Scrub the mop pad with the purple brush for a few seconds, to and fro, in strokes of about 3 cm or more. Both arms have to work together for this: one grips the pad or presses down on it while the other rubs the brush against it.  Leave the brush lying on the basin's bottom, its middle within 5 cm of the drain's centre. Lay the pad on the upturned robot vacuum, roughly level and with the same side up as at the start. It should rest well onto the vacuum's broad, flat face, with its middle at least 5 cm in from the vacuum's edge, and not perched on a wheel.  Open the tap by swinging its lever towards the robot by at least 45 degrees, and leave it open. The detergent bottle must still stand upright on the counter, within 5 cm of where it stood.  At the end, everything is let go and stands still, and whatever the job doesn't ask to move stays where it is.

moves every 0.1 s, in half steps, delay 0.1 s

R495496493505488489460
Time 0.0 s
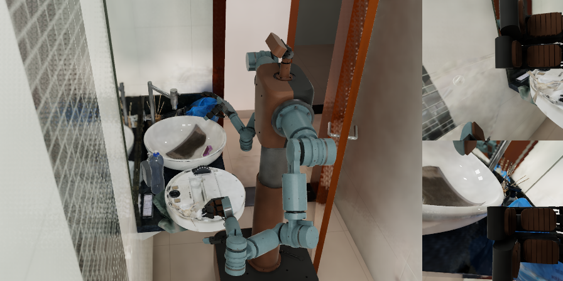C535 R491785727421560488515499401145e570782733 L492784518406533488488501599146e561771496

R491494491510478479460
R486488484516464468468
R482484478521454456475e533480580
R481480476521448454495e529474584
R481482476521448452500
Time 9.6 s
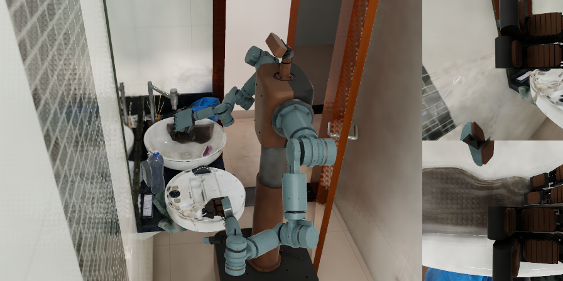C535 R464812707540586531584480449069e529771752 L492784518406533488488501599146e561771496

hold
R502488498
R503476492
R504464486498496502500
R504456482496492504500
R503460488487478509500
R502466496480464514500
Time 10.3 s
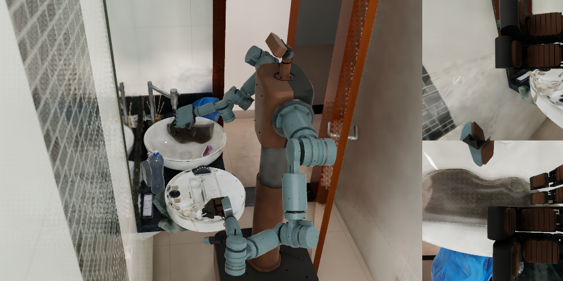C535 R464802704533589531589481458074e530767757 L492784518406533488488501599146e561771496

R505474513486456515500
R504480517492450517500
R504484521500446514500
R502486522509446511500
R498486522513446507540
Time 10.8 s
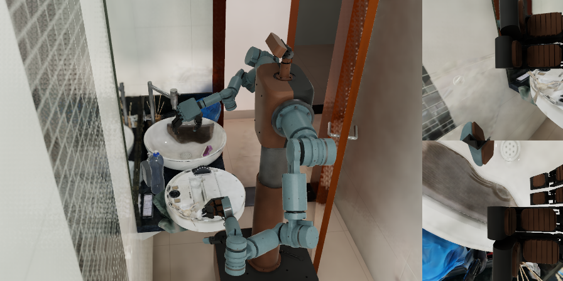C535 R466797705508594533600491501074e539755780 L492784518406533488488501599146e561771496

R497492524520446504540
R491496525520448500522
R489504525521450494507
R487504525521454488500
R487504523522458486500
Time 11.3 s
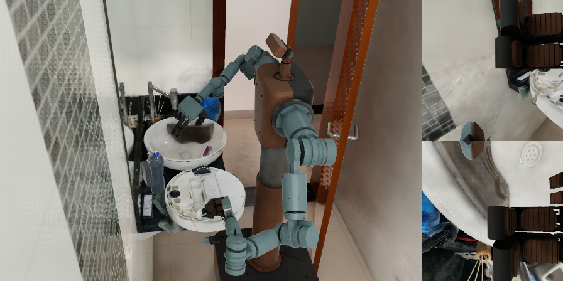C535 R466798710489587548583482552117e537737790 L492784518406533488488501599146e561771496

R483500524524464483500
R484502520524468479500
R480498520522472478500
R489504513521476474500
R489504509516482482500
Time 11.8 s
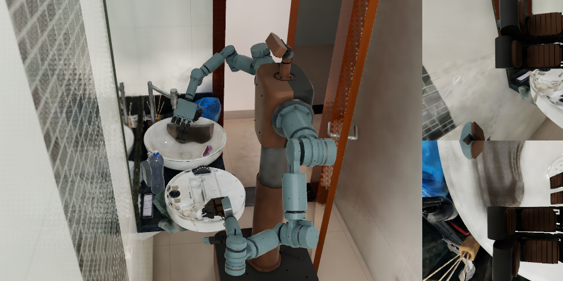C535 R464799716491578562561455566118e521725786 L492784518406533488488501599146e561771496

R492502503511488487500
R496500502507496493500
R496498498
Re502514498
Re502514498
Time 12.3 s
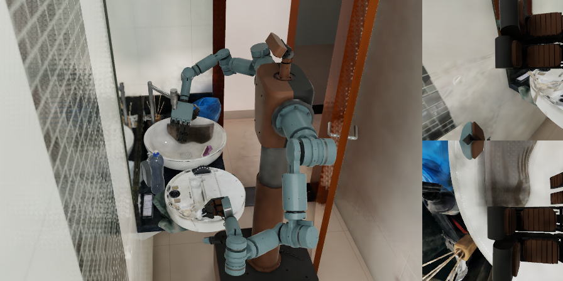C535 R462799717493574567552446566118e515727780 L492784518406533488488501599146e561771496

hold
hold
hold
hold
hold
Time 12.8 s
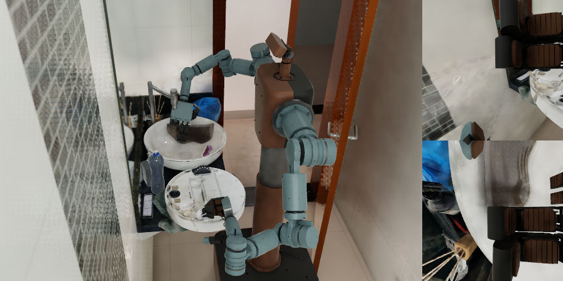C535 R463800717493574567552446566118e515729780 L492784518406533488488501599146e561771496

hold
hold
R498520504498494496495
R493538505499490494495
R497542512499496494500
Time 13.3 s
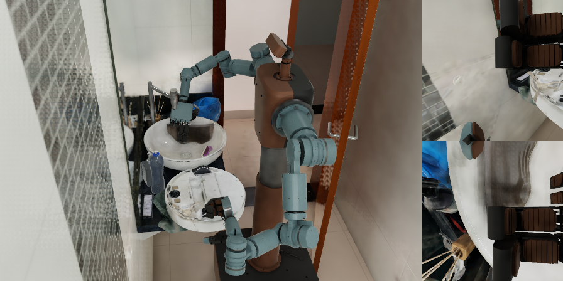C535 R462802718492575566549446568116e514730779 L492784518406533488488501599146e561771496

R498540518e509538491
R500530516e511536495
R503520508
R502510504
R500504502
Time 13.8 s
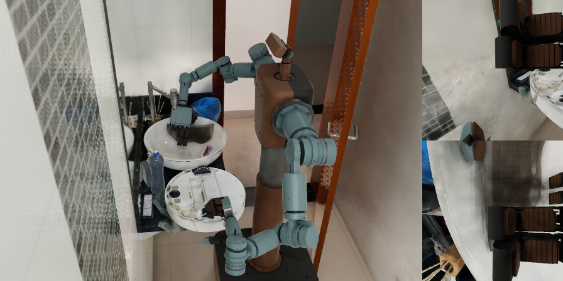C535 R462810720493576565547445569114e515737777 L492784518406533488488501599146e561771496

hold
Re502510498
Re502510498
hold
hold
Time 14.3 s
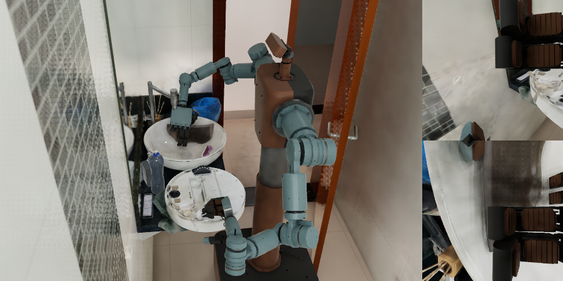C535 R462810720493576565547445569114e515738776 L492784518406533489488501599146e561771496

hold
R500502502506500501500
R500504502510500501500
R500500500500500500500
R500500500500500500500
R500500502
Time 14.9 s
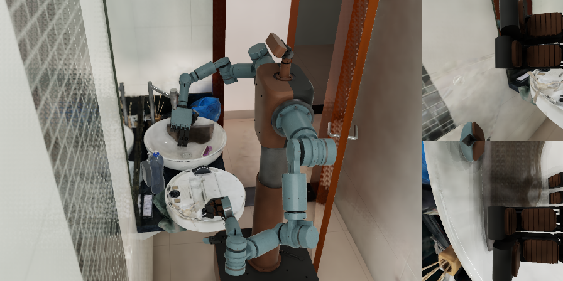C535 R462810720493574567547444568114e515737776 L492784518406533489488501599146e561771496

R500496500
hold
R500498500
R500496498
R500496500
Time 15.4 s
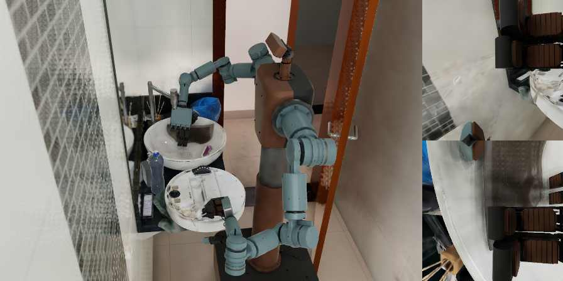C535 R462809720493573568548443567115e514737776 L492784518406533489488501599146e561771496

hold
hold
R498502500496498500493
R498506500492494499493
R500506500492496497494
R500504500494500497495
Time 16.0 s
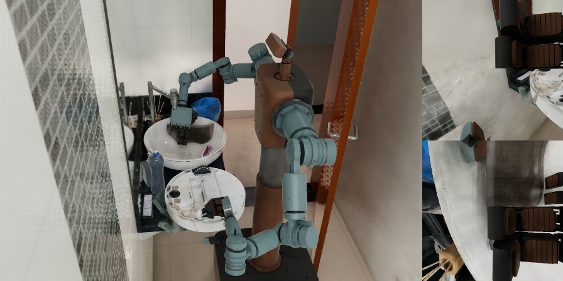C535 R462810720493576565546445570106e516738777 L492784518406533489488501599146e561771496

R500504500496508504500
R502504500495514510500e532520520
R504504500495518513500e545522527
R506506497494522515500
R506508497492526515500
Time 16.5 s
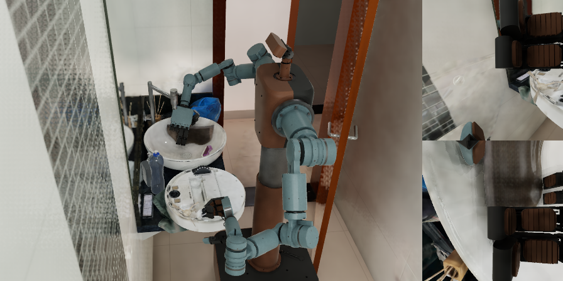C535 R462811719494578562560453565103e523741781 L492784518406533489488501599146e561771496

R506508497490526517500
R508508497492524515500
R511510495495524513500
R509510495495522513500
R509510495493522513500
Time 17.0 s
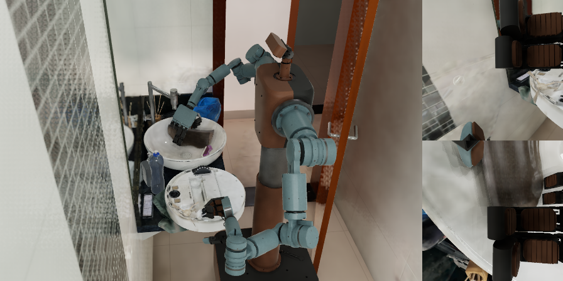C535 R463812717496582557580468551103e533743786 L492784518406533489488501599146e561771496

R506508497495516508500
R506508499498508504500
R502504502
R504504502
R497496506504494496517
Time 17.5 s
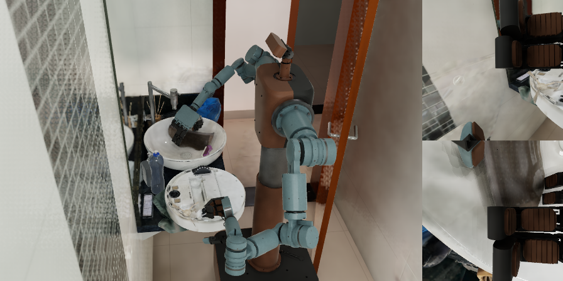C535 R464813717497584555586474544102e537743788 L492784518406533489488501599146e561771496

R493488507509490493517
R491492505506494497507
R491496505
hold
hold
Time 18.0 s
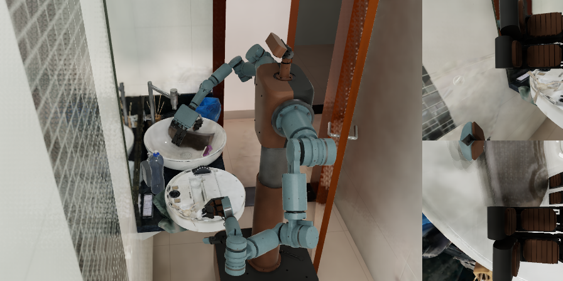C535 R463811717498582557583469547116e533741788 L492784518406533489488501599146e561771496

hold
hold
hold
hold
hold
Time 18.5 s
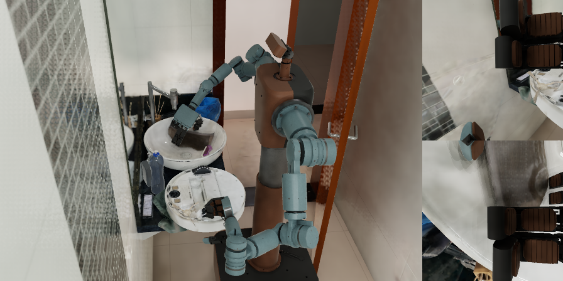C535 R463811717498582558583469547116e532740787 L492784518406533489488501599146e561771496

R498500500506498499500
R496498498512496497500
R489490507514492500500
R486486515514488500500
R487486513514490498500
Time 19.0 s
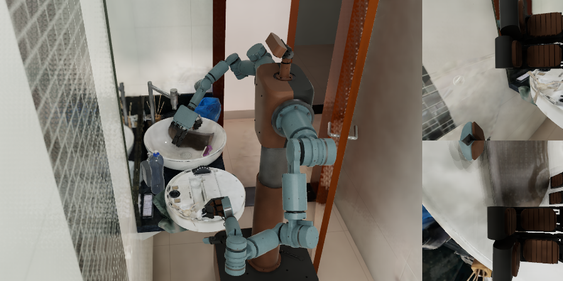C535 R463810718497576565579462548118e527736786 L492784518406533489488501599146e561771496

R485486512514490500500
R485484512514488500500
R487482513515488496500
R485482510517488496500e478506483
R487484507517488496500e478512479
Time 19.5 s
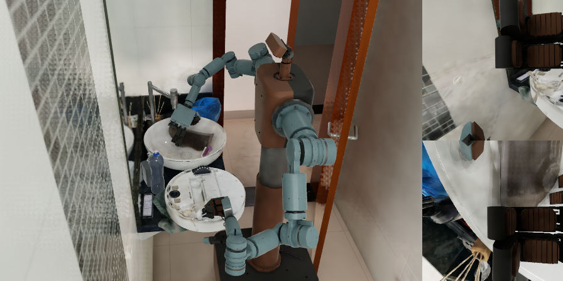C535 R460807721492568573573454550121e522733784 L492784518406533489488501599146e561771496

R492492503510494497500
R496494500
hold
Re504510498
Re504512498
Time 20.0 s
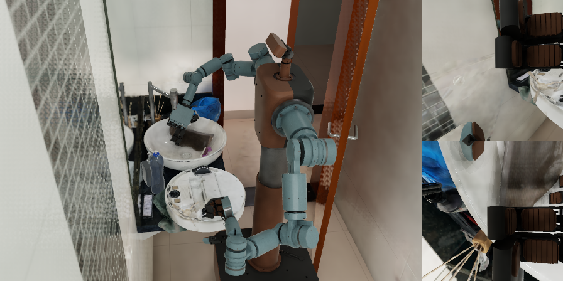C535 R458805722490563577571450550120e519734782 L492784518406533489488501599146e561771496

hold
hold
hold
hold
hold
hold
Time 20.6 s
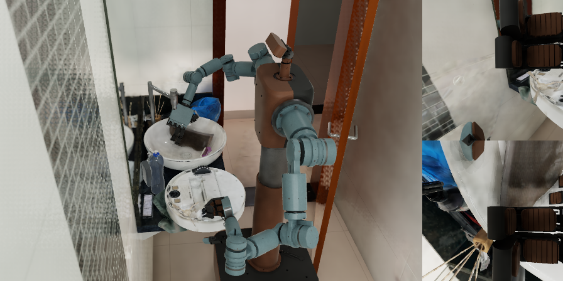C535 R458805722490563577571450550120e519735782 L492784518406533489488501599146e561771496

hold
R500492498
R501484494
R504484486492500501505
R506488479484502502505e519522506
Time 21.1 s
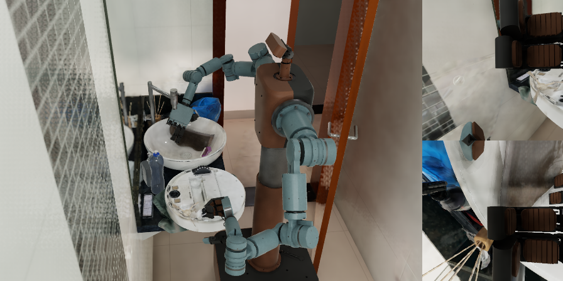C535 R458803721490564576571450550118e520735782 L492784518406533489488501599146e561771496

R515504471472508501500e539538510
R522518462462510500500
R523520470468510499500
R519518476474510497500
R510510485486506498500
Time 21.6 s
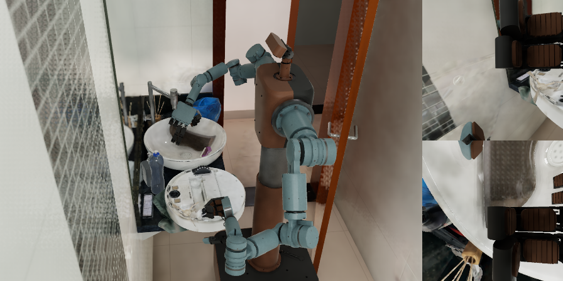C535 R462805713494583556576467557121e530743784 L492784518406533489488501599146e561771496

R506506497
hold
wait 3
R502514504498500498500
R505530509498500496500
R507538511
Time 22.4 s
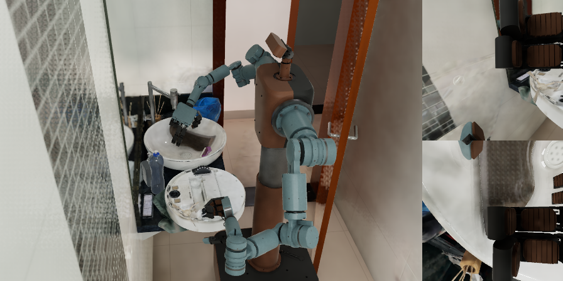C535 R463807713495584555576467557121e532746784 L492784518406533489488501599146e561771496

R505534511498500496500
R503524506
R502514504
R502506502
hold
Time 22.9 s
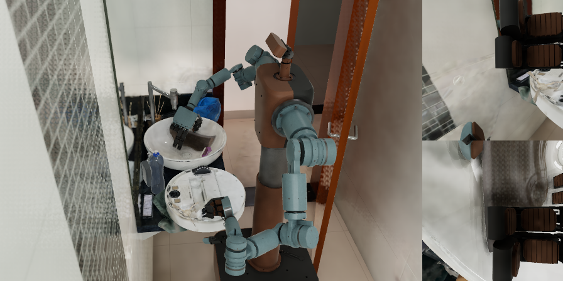C535 R463814715497584554575466557121e534750783 L492784518406533489488501599146e561771496

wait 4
R500502500
R500504502
R500504502
R500504502
R500500500
R500500500
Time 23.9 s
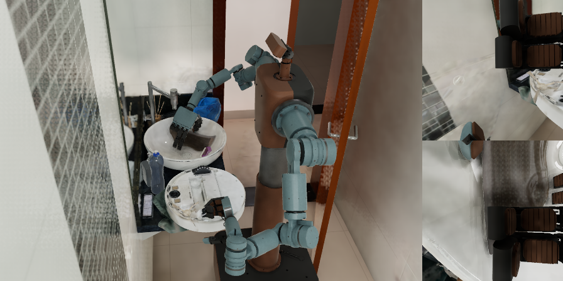C535 R463814715497584553575466557121e535750783 L492784518406533489488501599146e561771496

R500500500
hold
R498500500496498502487
R498502498494494501487
R504504498494496499469
R506502501494496499473
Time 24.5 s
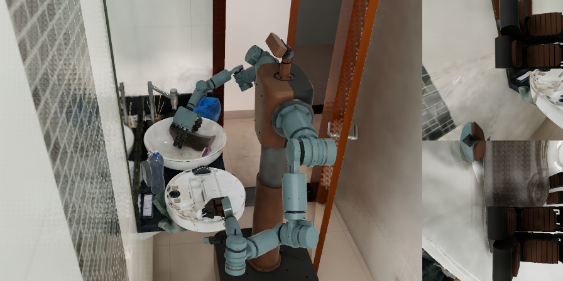C535 R463814715495586551574468560107e536751782 L492784518406533489488501599146e561771496

R504502502496498498485
R500500502498500500486
R498496500500500502486
R500492498
R500478496
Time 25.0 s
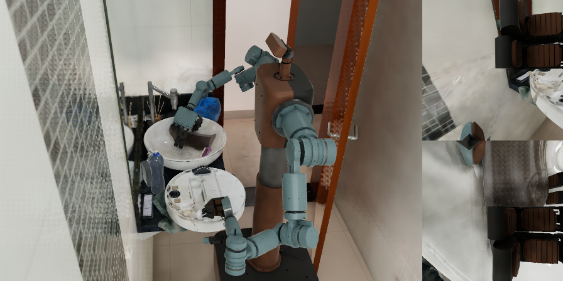C535 R464814715496587550573468561106e536752782 L492784518406533489488501599146e561771496

R499466494
R497462494
R497462494
R498476496
R498492500
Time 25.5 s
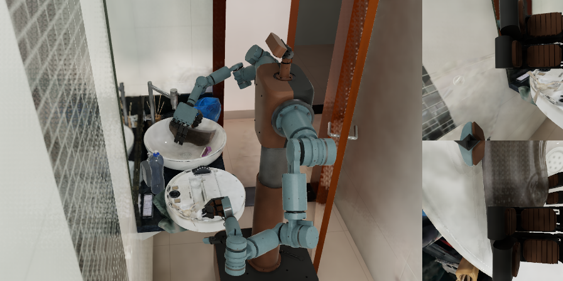C535 R464807713496587550573468561106e535748784 L492784518406533489488501599146e561771496

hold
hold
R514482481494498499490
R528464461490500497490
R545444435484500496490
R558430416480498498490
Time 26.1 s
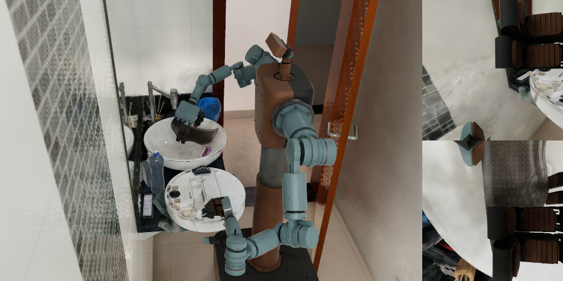C535 R469801707498589545573470562089e534746785 L492784518406533489488501599146e561771496

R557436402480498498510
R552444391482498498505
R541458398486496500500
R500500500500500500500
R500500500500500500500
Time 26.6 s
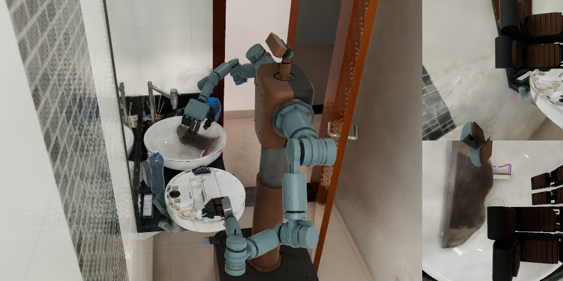C535 R481788685500595532571478566079e528742784 L492784518406533489488501599146e561771496

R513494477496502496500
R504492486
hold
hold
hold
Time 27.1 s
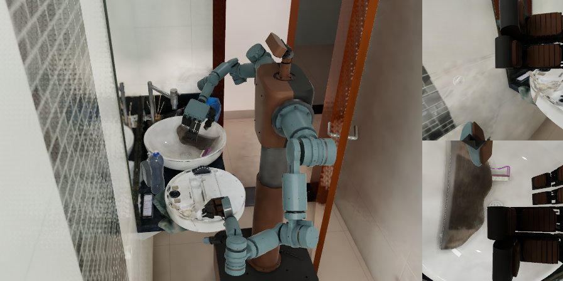C535 R482787683502595530572477566079e529742784 L492784518406533489488501599146e561771496

R491504523502502500540
R483510544504506500540
R474528568506510497519
R469542583508512497500
R471556581506512497500
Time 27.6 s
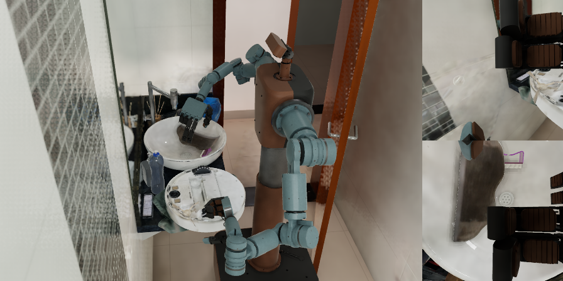C535 R476792696504594535575474561119e534743787 L492784518406533489488501599146e561771496

R472566573504510496500
R482552550502508496500
R491534529500506496500
R495516513
R498506504
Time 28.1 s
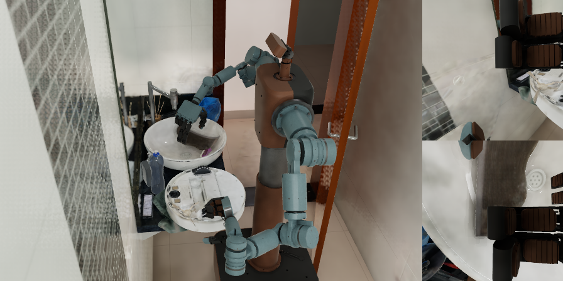C535 R472803709508592537578471555120e541748787 L492784518406533489488501599146e561771496

hold
hold
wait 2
R499514506504500500500
R499530510508502501500
R503540512506502501500
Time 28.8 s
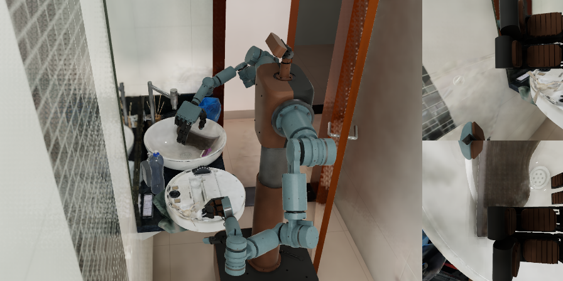C535 R471806710508591540579470554120e542749787 L492784518406533489488501599146e561771496

R504544515
R505534511
R505522507
R502510502
R502504500
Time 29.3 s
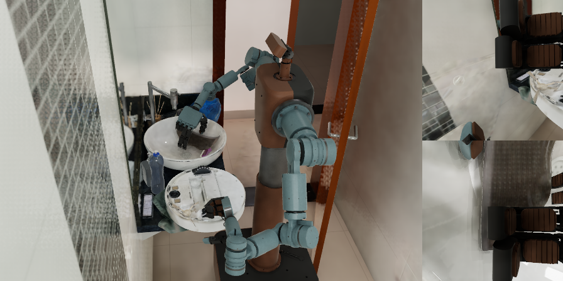C535 R472814712508591541579469553120e544753785 L492784518406533489488501599146e561771496

hold
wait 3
R500502502
R500504502
R500504500
R500500500
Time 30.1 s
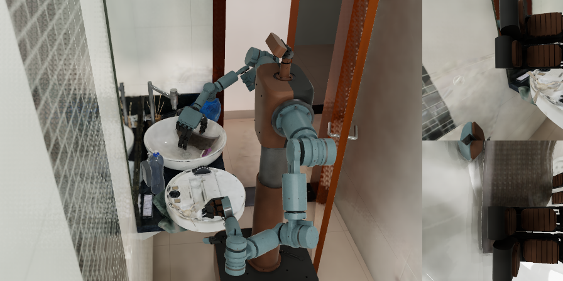C535 R472814712508591540579469553120e545753785 L492784518406533489488501599146e561771496

hold
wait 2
R500504498496498502489
R502506496492498503489
R506506497492498501485
R506504499492496501490
